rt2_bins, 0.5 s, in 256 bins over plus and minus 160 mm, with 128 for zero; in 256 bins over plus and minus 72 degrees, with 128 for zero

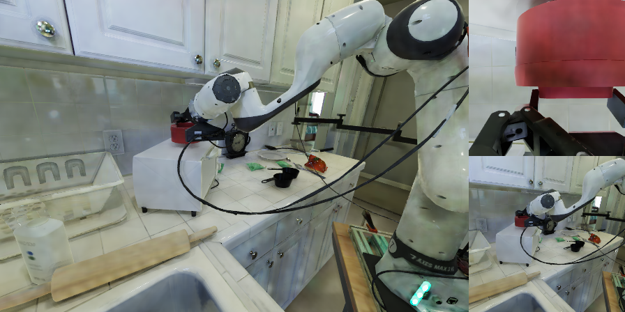R 779 -99 295, 72 -59 -37, 63 77 1, 74. Camera 362 535 399, 29 -91 -31, -94 -32 6

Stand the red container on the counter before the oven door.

0 80 128 131 128 128 121 157
